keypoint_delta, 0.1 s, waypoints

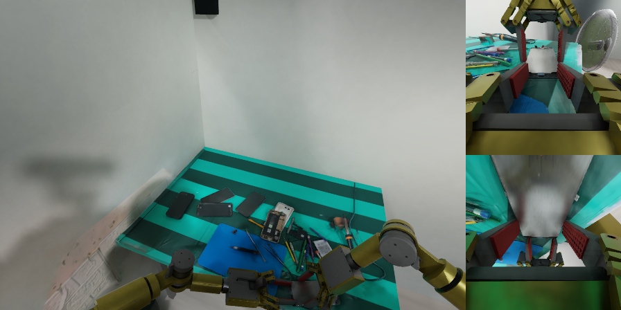R 226 761 320, -48 88 0, 3 1 -100, 68. L 175 759 317, 97 26 1, 1 0 -100, 45. Base. Camera 776, 0 58 81, 100 0 0

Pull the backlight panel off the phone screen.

R501496500497499492499499507 L498501500500503497500503506 B500500500
